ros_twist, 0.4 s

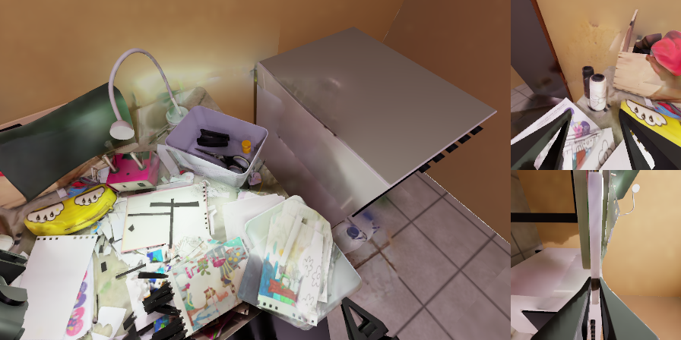R 189 -181 18, 87 50 -4, 4 3 100, 12. L 268 589 112, 49 83 -26, 86 -51 -3, 70. Base. Camera 218 24 565, 50 -1 -86, -1 -100 1

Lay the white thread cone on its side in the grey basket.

right_twist: {linear: {x: 0.000, y: 0.000, z: 0.000}, angular: {x: 0.00, y: 0.00, z: 0.00}}
right_gripper: {position: 0.000}
left_twist: {linear: {x: 0.018, y: 0.009, z: 0.015}, angular: {x: 0.01, y: -0.05, z: 0.00}}
left_gripper: {position: 0.071}
cmd_vel: {linear: {x: 0.000, y: 0.000}, angular: {z: 0.000}}
